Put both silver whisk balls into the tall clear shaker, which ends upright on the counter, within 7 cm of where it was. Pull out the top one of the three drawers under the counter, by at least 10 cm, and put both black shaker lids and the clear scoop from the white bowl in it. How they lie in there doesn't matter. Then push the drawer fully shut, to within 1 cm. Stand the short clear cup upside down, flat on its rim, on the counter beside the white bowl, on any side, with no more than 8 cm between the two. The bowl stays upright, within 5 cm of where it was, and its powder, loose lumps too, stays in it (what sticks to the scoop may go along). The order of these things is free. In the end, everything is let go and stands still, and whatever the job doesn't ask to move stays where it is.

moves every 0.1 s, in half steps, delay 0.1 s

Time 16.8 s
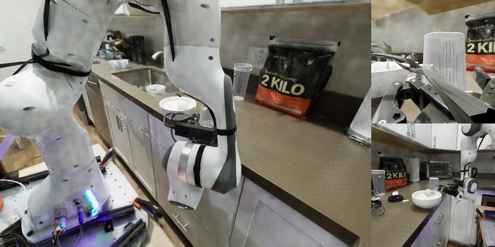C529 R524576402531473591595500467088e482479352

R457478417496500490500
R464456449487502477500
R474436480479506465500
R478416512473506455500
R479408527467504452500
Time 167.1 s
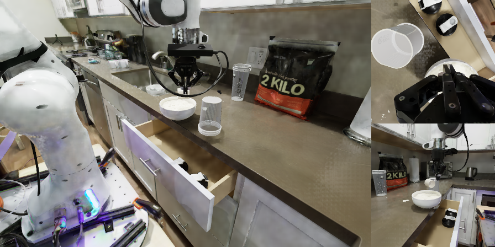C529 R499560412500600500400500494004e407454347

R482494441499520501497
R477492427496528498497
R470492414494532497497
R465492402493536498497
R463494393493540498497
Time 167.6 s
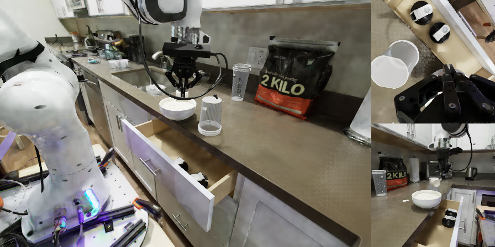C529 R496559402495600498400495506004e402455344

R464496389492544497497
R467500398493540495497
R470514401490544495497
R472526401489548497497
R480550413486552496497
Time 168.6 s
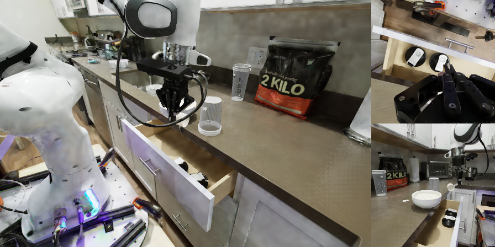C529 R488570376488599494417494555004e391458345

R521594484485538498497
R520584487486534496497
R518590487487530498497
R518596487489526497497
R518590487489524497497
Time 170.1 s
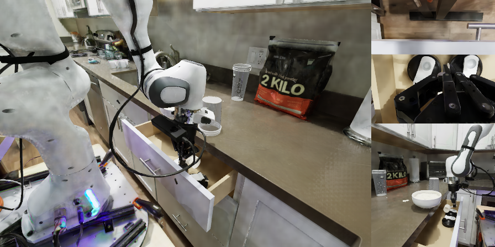C529 R496613377491599493435499576004e440455354

R524544524506502492497
R522542521505504493497
R516536518505504493497
R512532516503502494497
R506528516
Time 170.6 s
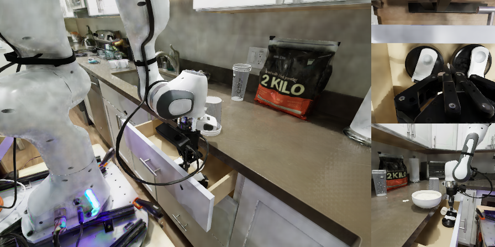C529 R500620379494600496435500576004e452458353

R502526514
R499524514
R498522513
R497522511
R495518510
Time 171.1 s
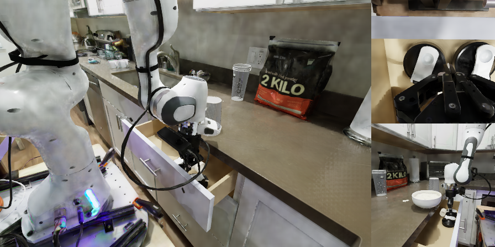C529 R502624380495600496435500576004e458461354

R494512508
R495508510
R497504511
R497502511
R497500511
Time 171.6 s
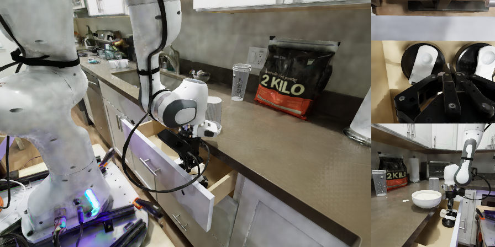C529 R501626380495600496435500576004e460462354

R495500510503502497518
R494500505501502499518
R494500503501502499516
R494500500500500500506
R496498498
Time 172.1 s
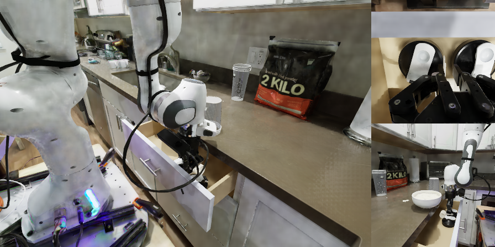C529 R501626381496600497436500577022e460462354

hold
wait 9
R499462499
R499428499499500501500
R499382493491500511500
R499350487481500517500
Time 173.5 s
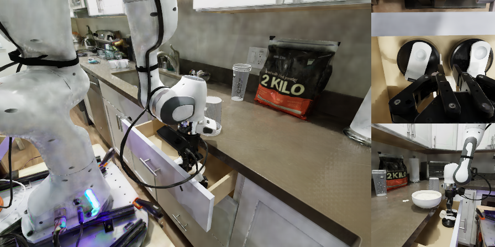C529 R501622382494600497437498577022e455460354

R494340473486498523500
R492342464496496525500
R484386447520494519500
R479430435538494512500
R474464424551496508500
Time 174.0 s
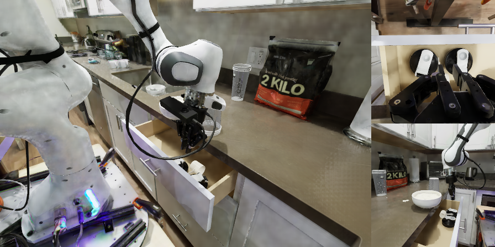C529 R499598376481598495437492577022e429453354

R467482416555496507500
R467486419556496506500
R471486424556496503500
R474486429558496501500
R476486432559496500500
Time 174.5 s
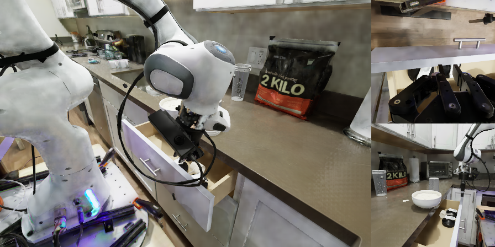C529 R493594360476593527437464569022e421452348

R480494437559496500493
R486504440561498502493
R499538457558498501483
R510570472555498501487
R518598484542498502489
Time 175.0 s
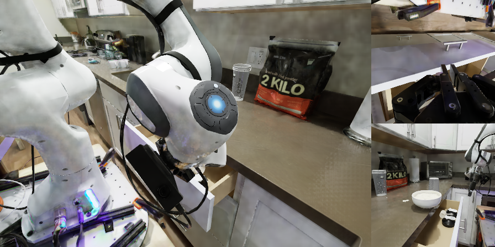C529 R487593350477578558435443551007e428453342

R518614490531496502500
R519616491523496501500
R522614491516496499500
R531592496513498496500
R539572505510498493500
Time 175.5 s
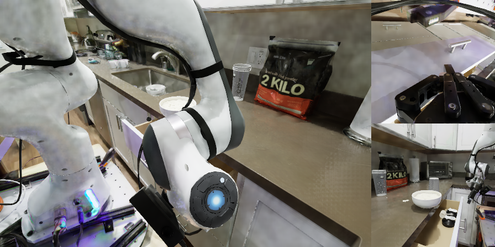C529 R488608351476566571434436538001e454459334

R548548511509498492500
R552534515508500490500
R557524521508500488500
R560518527511500485500
R566518537517500480500
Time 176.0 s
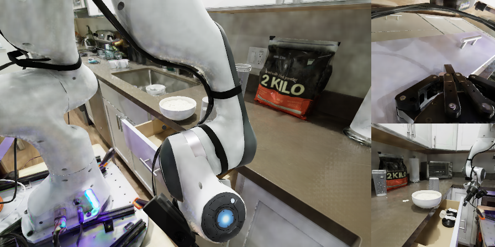C529 R494614355479563575430437533001e464464333

R583516549521502476500
R581516551521502478500
R588514555524502476500
R593512558525502474500
R584512551525502477500
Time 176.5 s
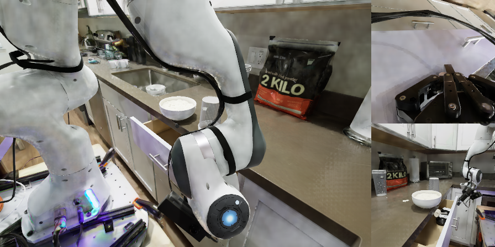C529 R504614363487558580421445527001e468467333

R583510549524502479500
R576510545522502480500
R569512540519502483500
R555512528516502488500
R550512522513502491500
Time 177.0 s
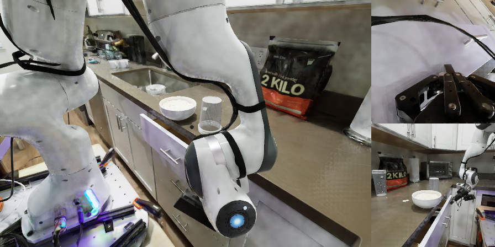C529 R514614372493550586415452521001e473471332

R544512519512504492500
R543512518510504493500
R538512515509504495500
R536510513507504496500
R536510513507504496500
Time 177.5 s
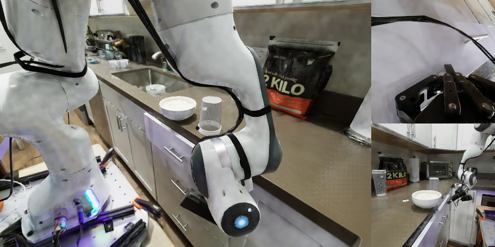C529 R518614375495547588413454519001e476473331

R539510513507504496500
R540510515509504495500
R538510515509504495500
R533510510507504496500
R528512507506504497500
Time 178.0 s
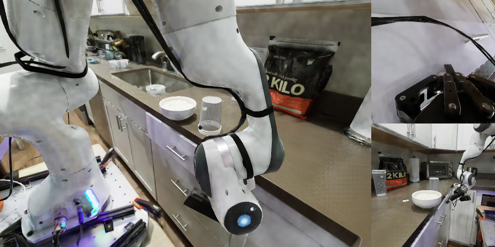C529 R520614377496545589412456518001e477474331

R525512504506502497500
R524512503
R524512503
R523512501
R517510501
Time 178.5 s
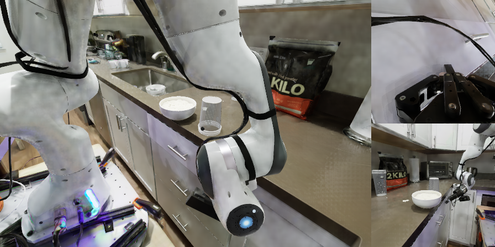C529 R522614377496544590412456518001e478476331

R508508500
R501504501
R496500501
R494498500
R493498501
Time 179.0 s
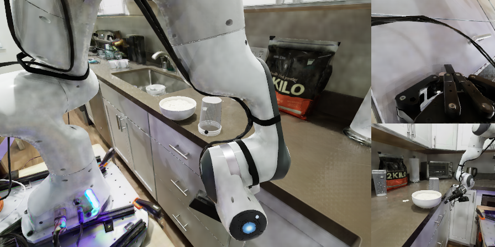C529 R525616378498543590412456518001e480478330

R493498501
R493498501
R493498501
R493498501
R493498501
R494498500
R481486482497500500514
R469474463
R460462447497500500540
R456456437497500500534
R456456440500500500532
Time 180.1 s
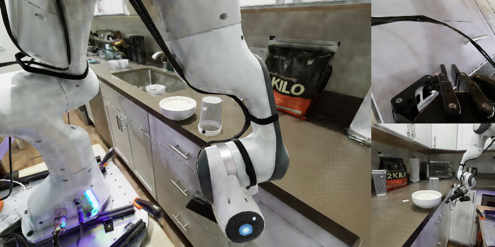C529 R522614375498543590412456519019e478476329

R459462448500498500524
R465470461499498501514
R469476469499498501540
R473480473499498501540
R474480475499498501540
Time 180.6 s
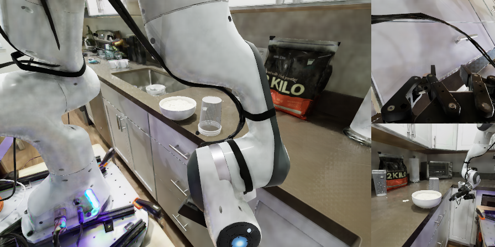C529 R518609367499543590412457519051e473472327

R474482475499498501534
R476482473499498501525
R476482473499498501515
R479482476499498501506
R481484479
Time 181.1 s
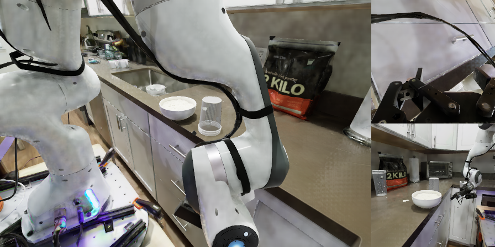C529 R516607365499543590412457519089e471470327

R484488485
R485490487
R486492488
R486492488
R489492488
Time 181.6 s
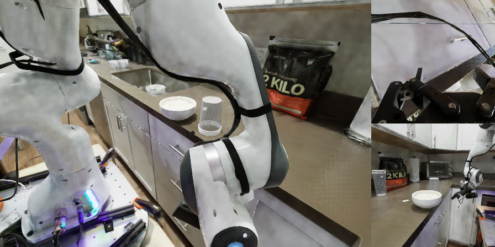C529 R515606364498543590412457519089e469469327

R493494493
R497496497
hold
hold
hold
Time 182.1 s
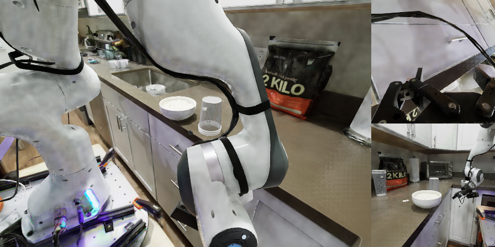C529 R513605363498544590412457519089e468468327

hold
hold
hold
hold
hold
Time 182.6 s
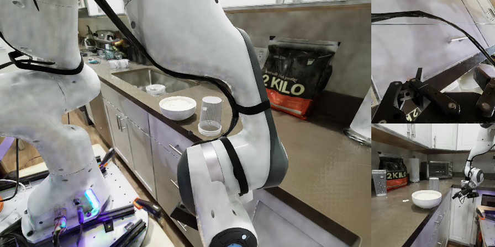C529 R513605363498544590412456519089e468468327

hold
hold
hold
hold
hold
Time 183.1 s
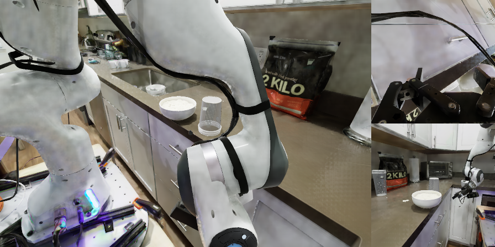C529 R513605363498544590412456519089e468468327

hold
hold
hold
hold
hold
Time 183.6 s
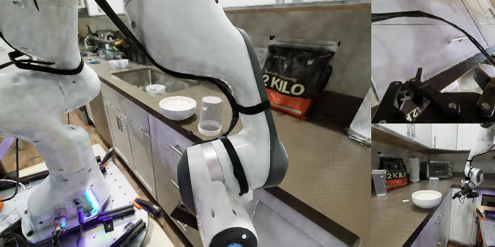C529 R513605363498543590412456519089e468468327

done
